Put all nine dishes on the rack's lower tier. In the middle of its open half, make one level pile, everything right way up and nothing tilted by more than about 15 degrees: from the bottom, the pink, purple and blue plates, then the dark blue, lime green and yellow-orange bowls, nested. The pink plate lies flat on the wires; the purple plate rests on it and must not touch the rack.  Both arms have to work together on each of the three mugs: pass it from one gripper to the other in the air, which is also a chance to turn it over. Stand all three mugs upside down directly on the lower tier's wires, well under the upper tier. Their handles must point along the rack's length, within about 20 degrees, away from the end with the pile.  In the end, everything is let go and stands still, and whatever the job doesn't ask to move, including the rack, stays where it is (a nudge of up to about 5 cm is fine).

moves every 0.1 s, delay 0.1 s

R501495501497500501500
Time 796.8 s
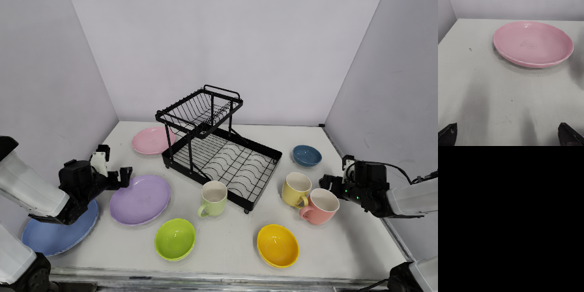C541 R611639357508568573401495515096 L414633371503543590600500497095

R503491501495500501500
R504479501489500503488
R504464504487500503488
R501457497483500504483
R497460485478499505490
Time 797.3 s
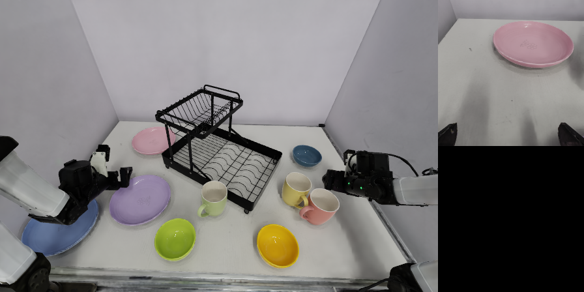C541 R612629360507574567401494516081 L414633371503543590600500497095

R489469467471498506484
R484472455467498506489
R477472445466498505483
R472472438466498505489
R468477436467498504483
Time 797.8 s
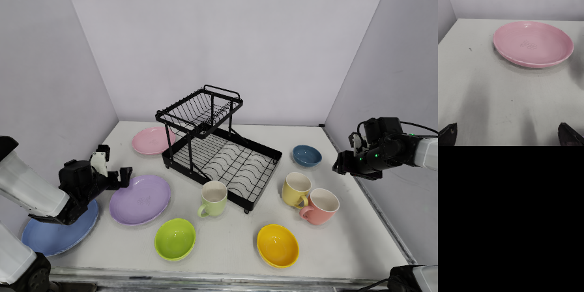C541 R607614353501590543401494515055 L414633371503543590600500497095

R471481437468499504489
R479487446473500503493
R481492450474500502500
R483497455475500501500
R483499460477500501500
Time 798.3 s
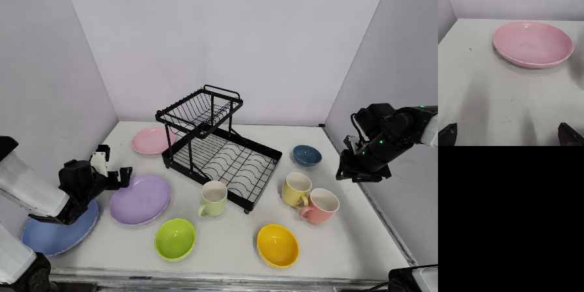C541 R598608338498599515401496513045 L414633371503543590600500497095

R487504469482500501500
R491507476486501501500
R494509483489501500500
R495511487491501500500
R496510488492501500500
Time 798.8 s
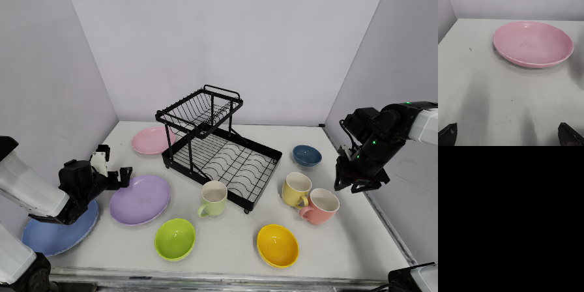C541 R594610332497600501401497512045 L414633371503543590600500497095

R497510489494501500500
R498511490495501500500
R498512491495500500500
R498512494496500501500
R497509497
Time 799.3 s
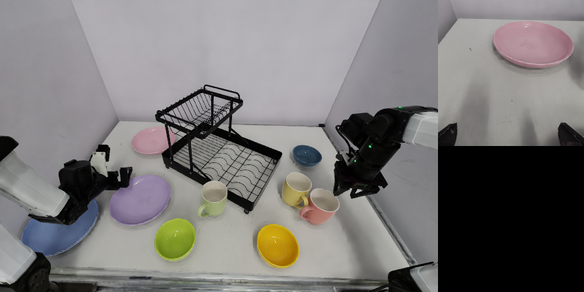C541 R594613330498600497401498513045 L414633371503543590600500497095

R497507497
R498505497
R498504497
R498503496
R498503496
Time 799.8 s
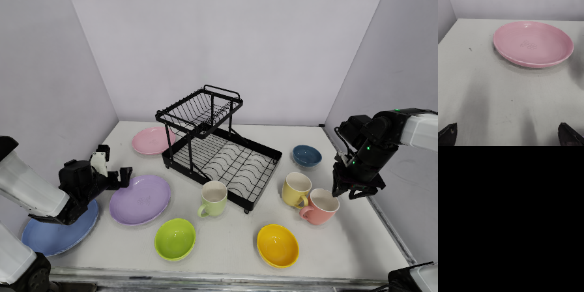C541 R594615330497600497401497513045 L414633371503543590600500497095

R499503496
R499502497
R499501498
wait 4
R500505499
R500510499
R500520499
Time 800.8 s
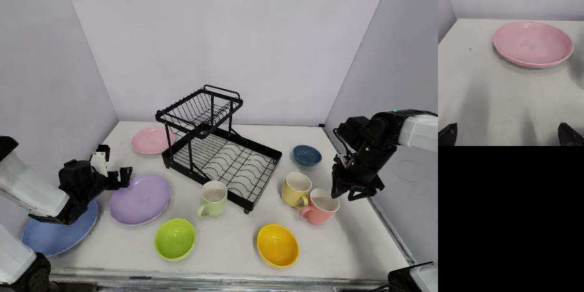C541 R594616329497600494401497513045 L414633371503543590600500497095

R500527502
R499527506 L505496498501502500500
R499524508504500500500 L510493497502504501500
R499517511505500500500 L519487494504507501500
R499513511505500500500 L528479492507510502500
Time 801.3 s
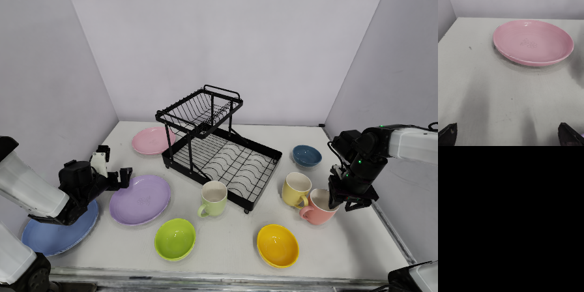C541 R594625327497600491401498513045 L414634370503544590600500497095

R499508510505500500500 L537472490510513503500
R499505508504500500500 L541469489511515503500
R500502507503500500500 L530475492509511503500
R500500506 L530474492510511503495
R501500505 L532475490510512503495
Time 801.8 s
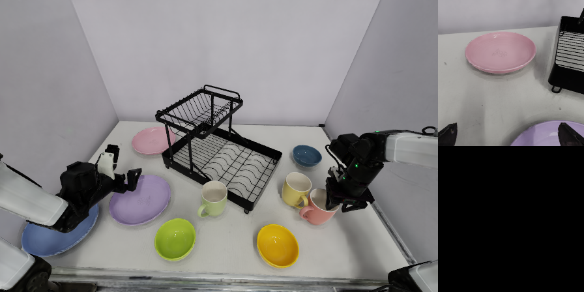C541 R594628328497600493401498513045 L427627366516536592598503481094

R501500505 L528479491508511502500
R501500505 L531476490510512502500
R501500503 L533475489511513502500
R501500502 L530479490509511502500
R501500501501500500478 L534476489511513502500
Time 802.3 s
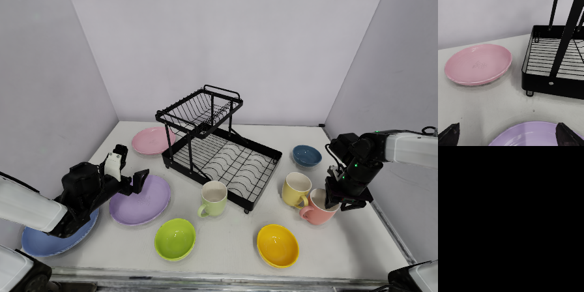C541 R593628329496600495401497513045 L439622361529531590594509467091

R501500500500500500478 L535473488512513502500
R501500500500500500485 L529476491511511501500
R501500499500500500477 L532473489511512501494
R500499499500500500478 L534471488512512501495
R500499499500500500489 L530474489511511501500
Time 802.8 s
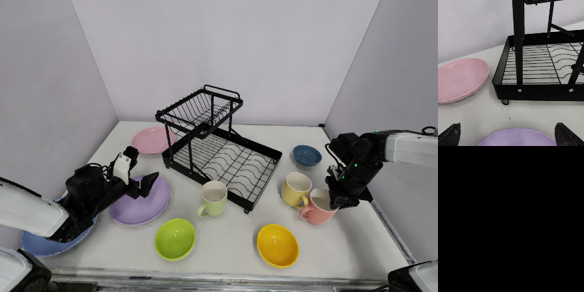C541 R594628329497600495401498513006 L449618356540526588588514455086

R499498500 L534472488512512501500
R499498500 L534471490513512501500
R499498500 L531471492512511500500
R499494500 L535467491513512499500
R500489500 L538464490514513499500
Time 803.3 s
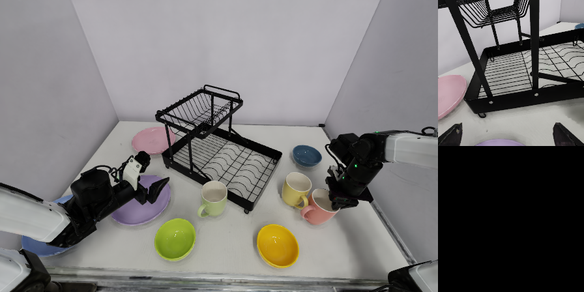C541 R594628329497600495401498513006 L459616350551522583580521445086

R500489500 L534466491513512498500
R499477501 L537465489513513498495
R499464502 L539465488513513499495
R498464504 L535468489512512498500
R502460502505500500496 L539467486512514499500
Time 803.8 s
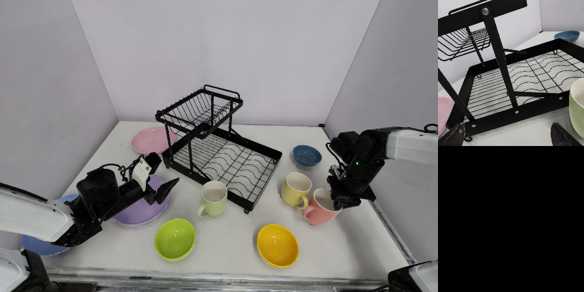C541 R594623329498600493401498513006 L472609345563515577571529436081

R506459494506499500496 L539470485512514500500
R506465492505499499496 L535473487511513499500
R509460490507498499496 L539474484511515500500
R512457490509498498496 L540478483510515501500
R511463493509498498496 L536479485509513501500
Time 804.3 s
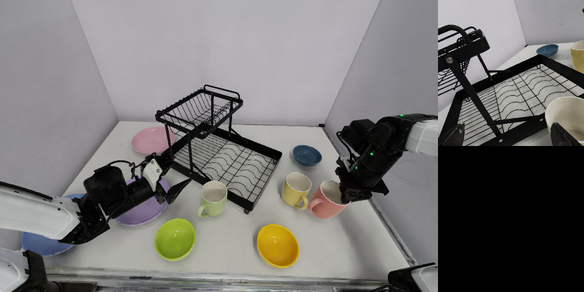C541 R595613326497600498401497512006 L482604340572509569562537431081

R507456495512499499496 L537477484510513500494
R502453496514499499496 L535481485509513501494
R500450497515499500496 L536483484509513502500
R488451502518500502496 L538481483509514502500
R476455506519500503496 L538480482509514501500
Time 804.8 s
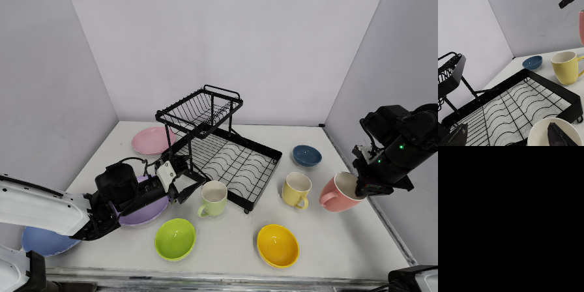C541 R596599323497599512401496511006 L493599335580504560552544427076

R468460510519501505496 L537482482509514501500
R461467516519503507496 L537483483509514502500
R460471521520505508496 L537484483509514502500
R457473526522506509496 L537483483509514502500
R467474527520507509496 L529486486507512501500
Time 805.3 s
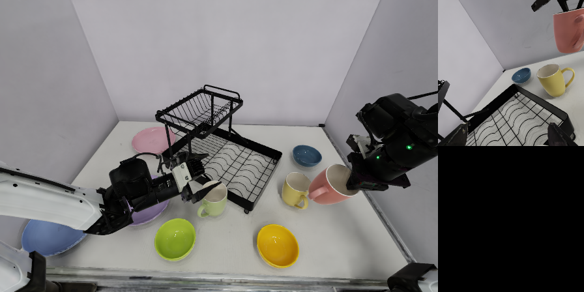C541 R583593322493597523401491505006 L504594331587501549541552425076

R464474531521508510496 L527489488507511501500
R461475533522508511496 L527490490506510501500
R455475535523507511496 L530489490506510501500
R458476533521505511496 L526489490505509500500
R464477533520507511496 L522490491505508500500
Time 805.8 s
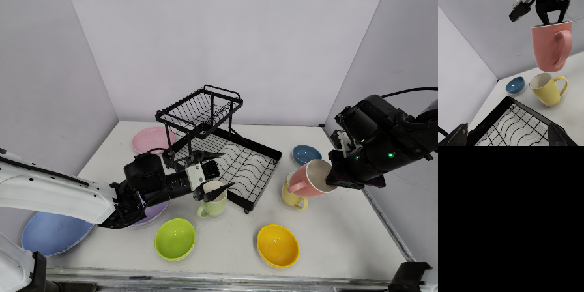C541 R570592325487593534401485505006 L512593329591501542534557425076

R469477531519507510496 L519491492504507500500
R470476529519506510496 L519491493504507500500
R471477527518505510496 L518490493504507499500
R474477526517506510496 L516491493503506499500
R477478525516506509496 L514492493503506499500
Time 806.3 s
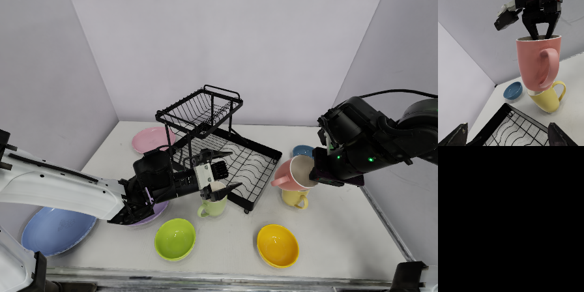C541 R563592328485590542402481506006 L516592329592501539530560426076

R481479523514505508496 L512492493502505499500
R482479522514505508496 L512491494502505498500
R482478522514504508496 L513492495502504498500
R481477522515504508496 L514492495502504498500
R480477522515504509496 L515491495502504498500
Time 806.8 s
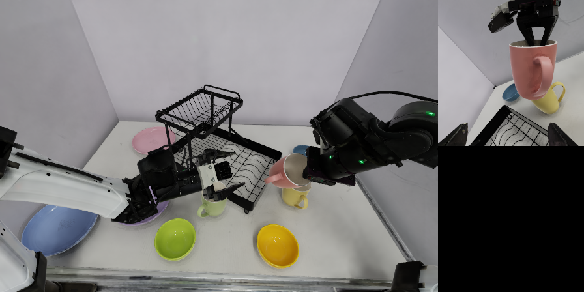C541 R560592329484588544402480506006 L518593329593501537529560426076

R482477522514504508496 L512489495502504498500
R485478521513504508496 L510489495502503498500
R488478520512504508496 L508490495501503498500
R488477519513504508496 L507492495501503498500
R489477519513504508496 L507491495501503498500
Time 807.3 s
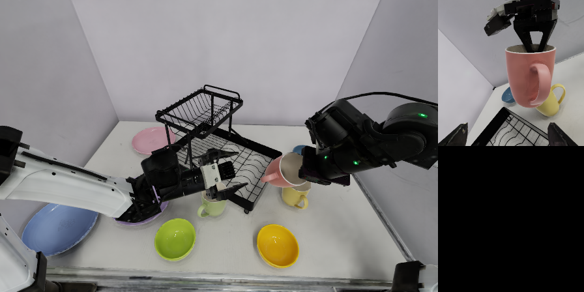C541 R558592329484588545402479506006 L519593329593501537529560426076

R489477519513504508496 L507491495502503498500
R489478517511503507496 L507492495501503499500
R490481514510502507496 L505495496
R492483510507501506496 L502499498
R493486507505501505496
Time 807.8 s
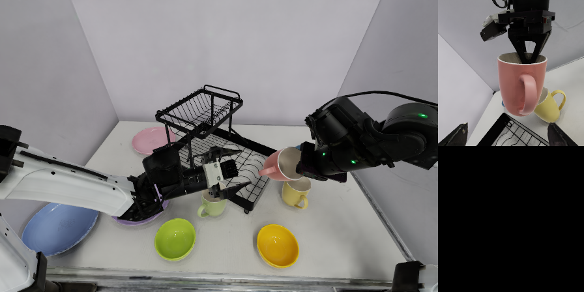C541 R557590333482583552403475507006 L521590328594499535528561426076

R496489504504500504496
R498493502502500502496
R499497500
R501500498
R501501498
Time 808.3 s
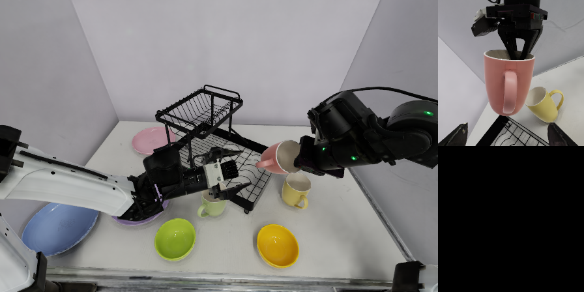C541 R555587334480581556404471507006 L521590327594500534527561425076

R501502498
R501502498
R501502498
R501502498
R501502498
R501502498
R502502499
R502502499 L504498500501498501500
R502501499 L508495499502497502500
L516492500504494504500
L523489500505493505500
